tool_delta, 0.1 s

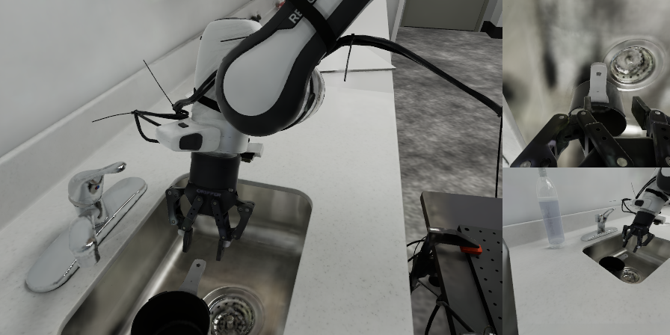R -76 432 385, -15 93 -33, 97 8 -23, 52. Camera 406, 0 58 82, 100 0 0

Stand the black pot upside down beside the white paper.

R504488505501502499500
